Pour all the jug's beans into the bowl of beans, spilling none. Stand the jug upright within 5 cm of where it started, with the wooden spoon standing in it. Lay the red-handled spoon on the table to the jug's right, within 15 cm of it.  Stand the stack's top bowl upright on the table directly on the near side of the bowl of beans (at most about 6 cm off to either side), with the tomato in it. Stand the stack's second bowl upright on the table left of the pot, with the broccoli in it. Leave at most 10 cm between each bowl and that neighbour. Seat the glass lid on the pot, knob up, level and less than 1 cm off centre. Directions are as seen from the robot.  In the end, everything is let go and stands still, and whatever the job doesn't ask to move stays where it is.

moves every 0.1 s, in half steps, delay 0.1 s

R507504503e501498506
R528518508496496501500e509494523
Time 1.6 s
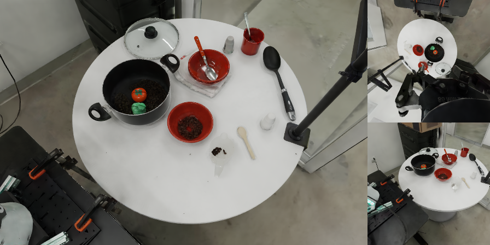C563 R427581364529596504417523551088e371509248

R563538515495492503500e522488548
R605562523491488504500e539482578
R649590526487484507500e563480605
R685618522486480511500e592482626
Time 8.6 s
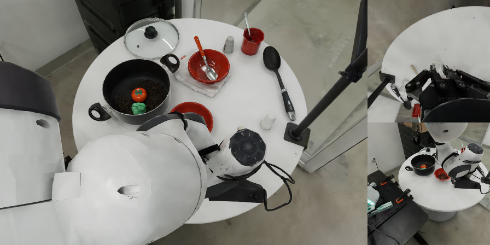C563 R534691313501600509401502489027e461547264

R522410557435408483490
R518422564436408479490
R511434571441408472490
R506442576444408467490
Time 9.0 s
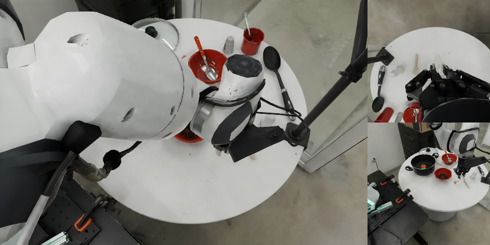C563 R536681322513598485414504450027e456542279

R499450584449410460490
R492456590452412455490
R478464590459416451490
R468468593467418450490
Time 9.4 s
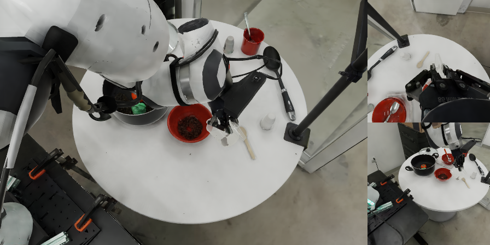C563 R537675336544586474446502416027e449539293

R459472586477422450490
R454476581484426452490
R441478568489434447490
R431480560492438440490
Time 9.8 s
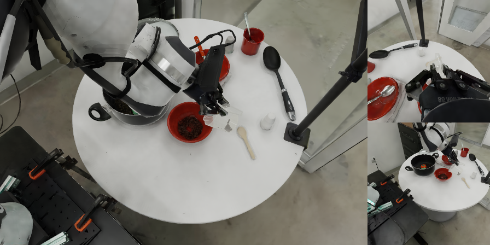C563 R532672349573567488483501401027e441538303

R426480544496448433490
R420482537500456433490
R420484529507460435490
R427490524510464441490
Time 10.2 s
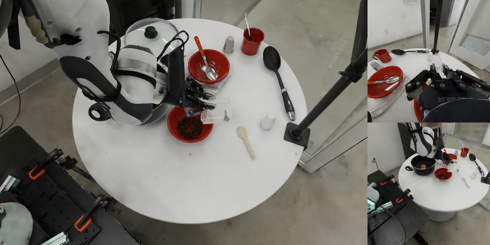C563 R522670353592540506507499400027e434538310

R435498520511464445490
R438506517513466446490
R440510515516464448490
R439516513517464447490
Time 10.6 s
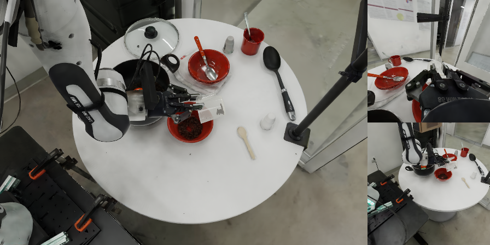C563 R514669352597512521521498402027e431545319

R446520514517468455490
R454522514515472464490
R467518519512478479490
R480512523508484488490
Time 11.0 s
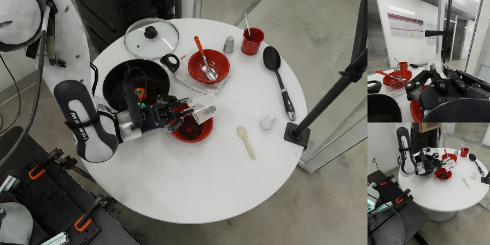C563 R507671351594491533533498405027e430556326

R489506525507490494490
R493502524508492498490
R491504524506492499490
R488506521506492501490
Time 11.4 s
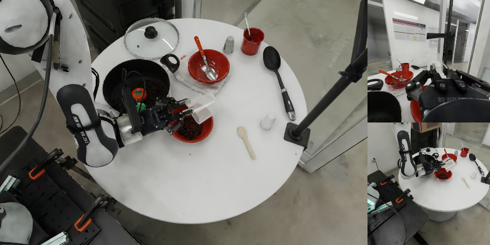C563 R507671352593489534534498406027e430559328

R489508517504494499490
R490508510
R493508506
R496506501
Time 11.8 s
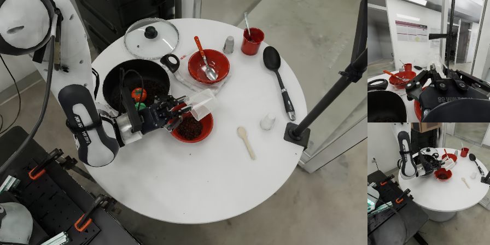C563 R506671354592488537537500407027e430560328

hold
R504500497
R505498497
R504498497
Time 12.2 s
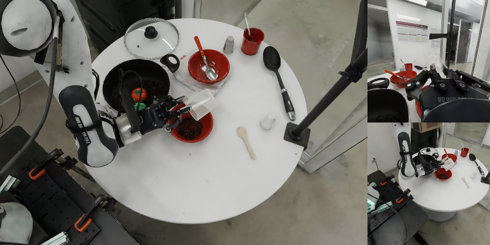C563 R506672354592488537537500407027e430561328

R504498497
hold
hold
hold
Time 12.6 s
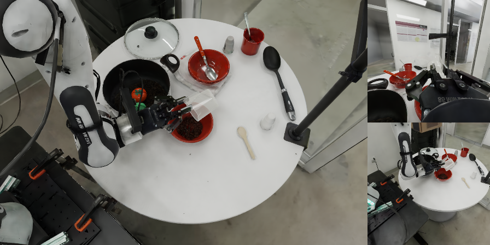C563 R506672354592488536537500407027e431560328

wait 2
R513496503495508515490
R526492507492516528490
R547488509486528548490
R561476510482536561490
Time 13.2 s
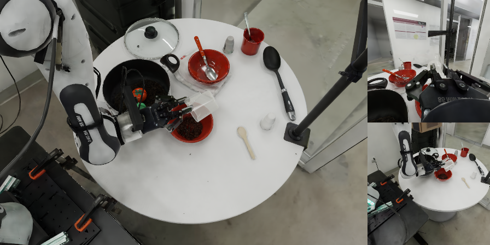C563 R508674355595498532533501405027e432555324

R572468503482540569490
R573468497485542575490
R571478487488544580490
R570492481493544583490
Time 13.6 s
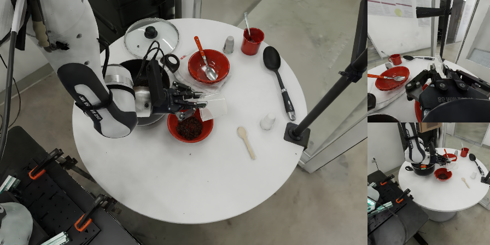C563 R521670354594533510511500401027e435540312

R558504473500546580490
R551514469507548572490
R535524462513552563490
R524530458516556556490
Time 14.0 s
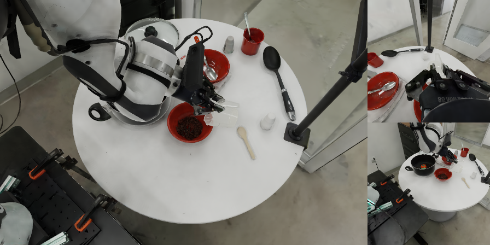C563 R532669345575565486483500402027e440535301

R514534452521562553490
R511538447525566552490
R507544437534570552490
R506544429537574551490
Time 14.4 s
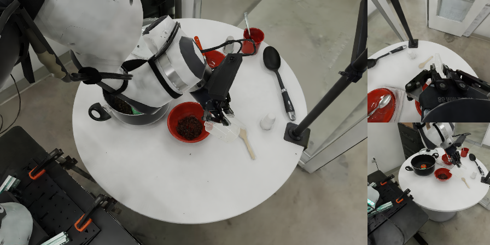C563 R535672331544585471445501417027e447536291

R501550426542576546490
R495554429546578543490
R485562438551578538490
R479570447554580534490
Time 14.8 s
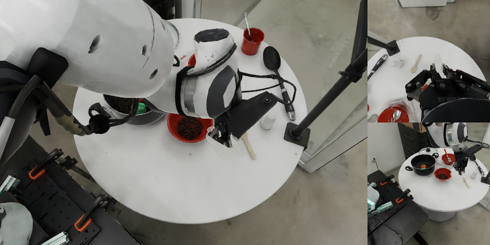C563 R535677317517596477418501442027e453538280

R474574465559580526490
R472576475561580520490
R467574489560578514490
R464570495557574508490
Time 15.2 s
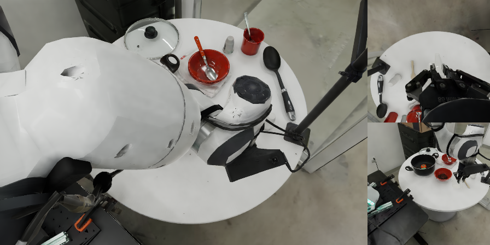C563 R532687308500600501402500480027e458542266

R463562510550566504490
R463556520543558501490
R465550526536550498490
R467548529532546497490
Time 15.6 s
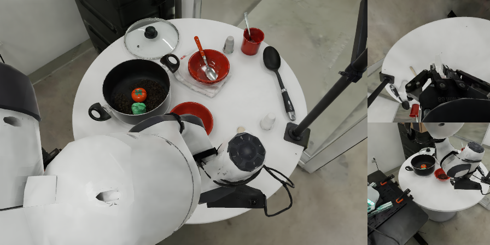C563 R527696306502597523400500508027e461547254

R477542525522534497490
R484538520514522499490
R493526516508514498490
R499514515506510499490
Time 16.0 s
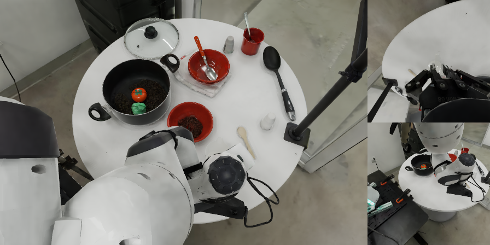C563 R524701308506595531402500519027e463551250

R501508514504508499490
R502504512502508500490
R502506510502508500535
R502506510502508500535
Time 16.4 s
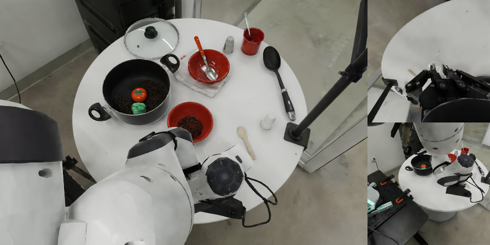C563 R525701308507595531402500521032e464552250

R500506510502506500535
R498506509502504500526
R497506507500502500517
R498504502500500500508
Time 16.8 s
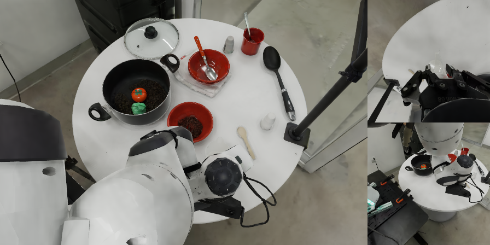C563 R525702310507594532403500523062e464553251

hold
R501500496
R501500494
R501500494
R501500496
R501500496
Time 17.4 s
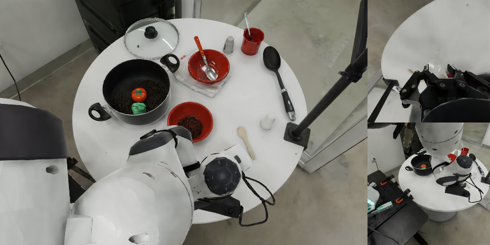C563 R524702310507594532403500523062e464553251

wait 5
R500474500
R500450500
R510422508496494499500
R514400516492490502500
R534412534482476504474
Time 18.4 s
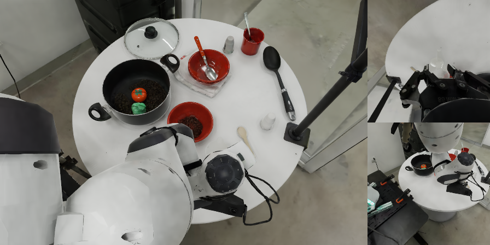C563 R528696311509594532402502522062e462550253

R556430552475464505474
R580458569468454505478
R599482579464450502487
R594502568465454501500
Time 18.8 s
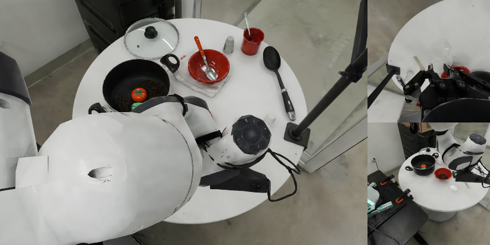C563 R538684322503598519400503500036e461547263

R587518555472462502500
R578534541476466503500
R576542531478468503500
R576568529478472503500
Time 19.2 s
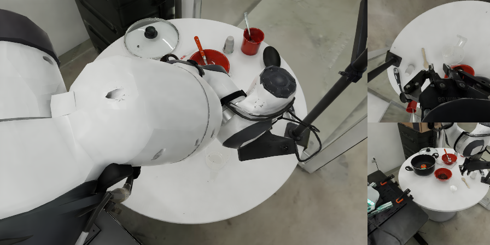C563 R547685329501600509401502484036e464554273

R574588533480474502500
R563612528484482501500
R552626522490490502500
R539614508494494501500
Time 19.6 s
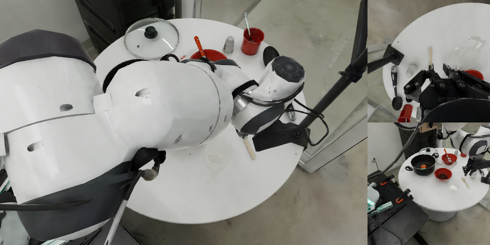C563 R554695335500600502403501474036e467568280

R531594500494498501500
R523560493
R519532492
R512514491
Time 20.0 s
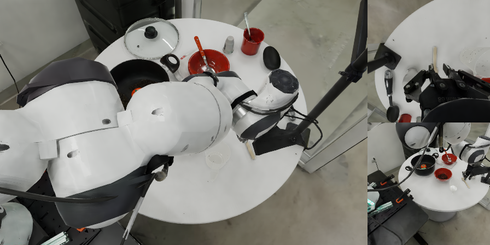C563 R557707336500600502404501474036e469580283

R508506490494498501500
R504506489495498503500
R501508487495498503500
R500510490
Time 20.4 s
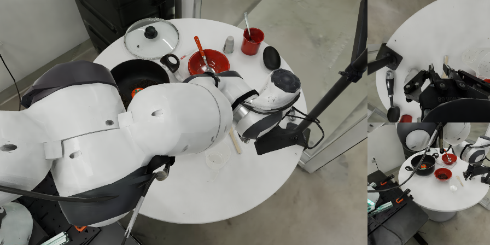C563 R558706335500600501404500473036e469582284

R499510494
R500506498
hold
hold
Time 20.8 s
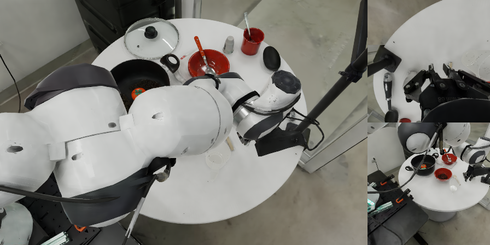C563 R558708335500600500404500473036e469583284

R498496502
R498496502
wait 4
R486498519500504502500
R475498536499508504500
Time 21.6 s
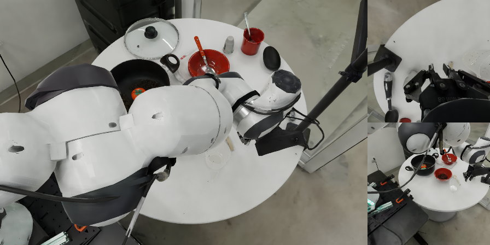C563 R558708335500600500404500473037e469583285

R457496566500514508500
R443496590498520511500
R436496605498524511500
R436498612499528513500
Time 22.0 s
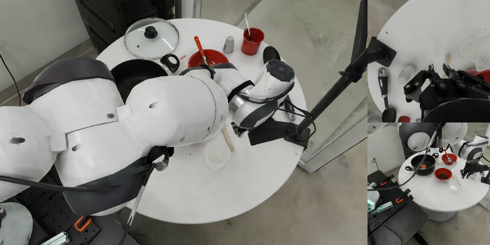C563 R551707346495600499403495478037e467584289

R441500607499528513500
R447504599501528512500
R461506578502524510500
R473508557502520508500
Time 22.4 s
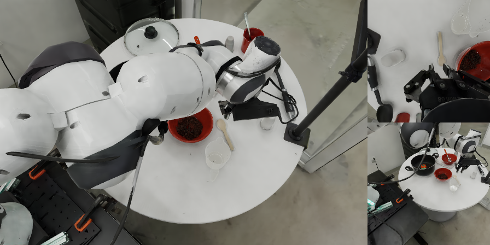C563 R541705361490599498401489488037e464586296

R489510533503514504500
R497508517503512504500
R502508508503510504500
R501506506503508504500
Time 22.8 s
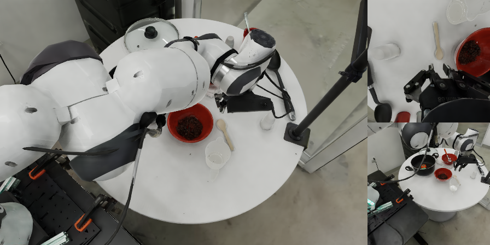C563 R540706364488599498401488491037e463588299

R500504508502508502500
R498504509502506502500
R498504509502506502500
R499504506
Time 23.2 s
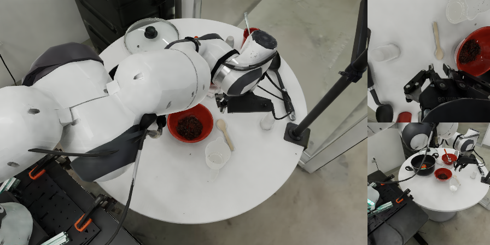C563 R540706365487599499401487493037e463589299

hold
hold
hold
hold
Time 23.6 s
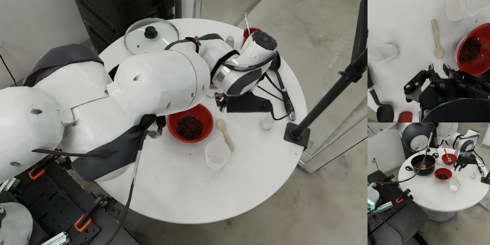C563 R540707366487599500401487494037e463589299

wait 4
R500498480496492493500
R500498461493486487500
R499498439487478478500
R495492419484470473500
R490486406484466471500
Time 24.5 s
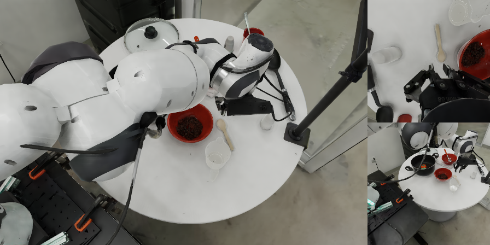C563 R542709361495600495401494488037e463585298

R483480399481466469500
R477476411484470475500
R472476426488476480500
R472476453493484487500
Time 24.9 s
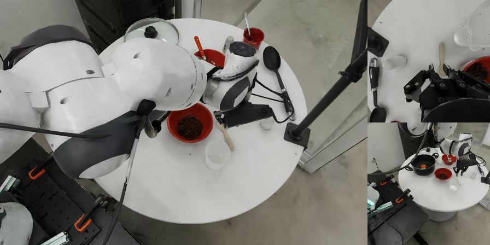C563 R543709348509599487403506475037e463576297

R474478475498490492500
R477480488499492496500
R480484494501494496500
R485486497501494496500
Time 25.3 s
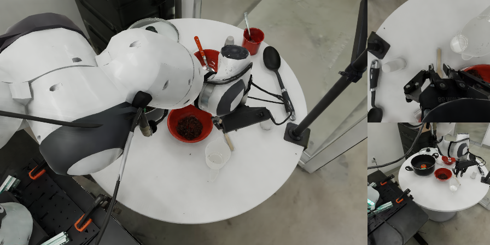C563 R541707346511598485404507472037e463571296

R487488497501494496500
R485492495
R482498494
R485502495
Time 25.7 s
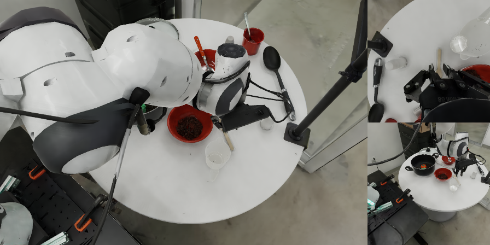C563 R541705346514598486405509470037e462568296

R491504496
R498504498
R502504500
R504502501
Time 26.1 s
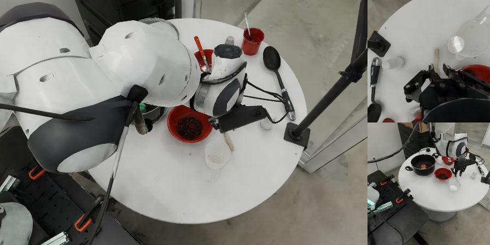C563 R539706345513598486405509470037e462567296

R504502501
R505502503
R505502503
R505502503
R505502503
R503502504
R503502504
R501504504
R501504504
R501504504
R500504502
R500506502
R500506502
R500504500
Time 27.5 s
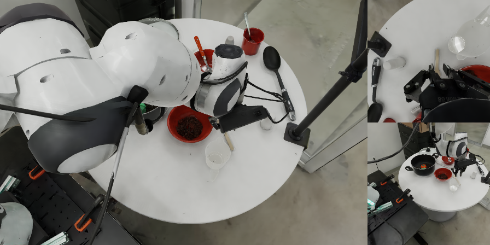C563 R540706345513598486405509470037e462567296

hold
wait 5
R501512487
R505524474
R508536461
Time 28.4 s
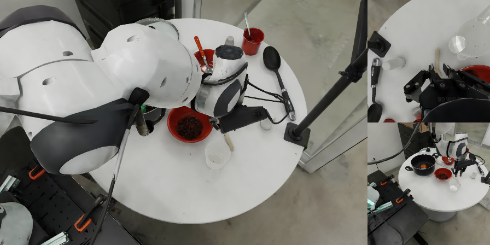C563 R540707344513598486405508470037e463569295

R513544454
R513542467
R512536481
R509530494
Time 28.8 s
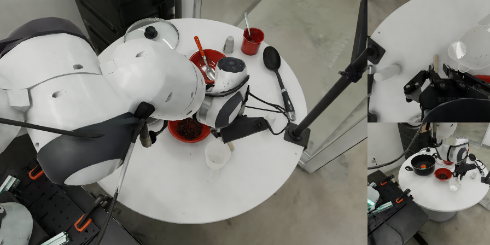C563 R540713338512598486405507471037e464571293

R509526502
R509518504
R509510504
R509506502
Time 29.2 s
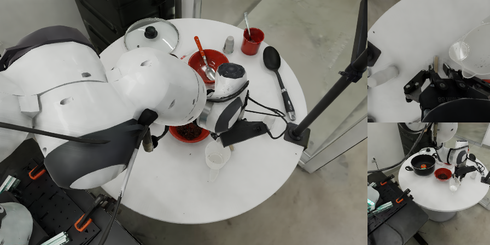C563 R540716338511598486405507471037e465574293

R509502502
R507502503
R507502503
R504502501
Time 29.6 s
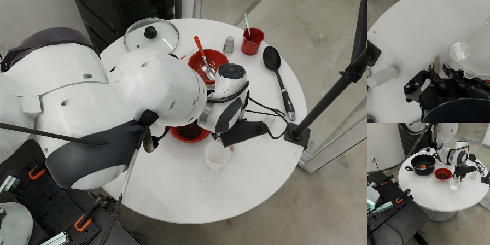C563 R541716338512598486405508470037e465574293

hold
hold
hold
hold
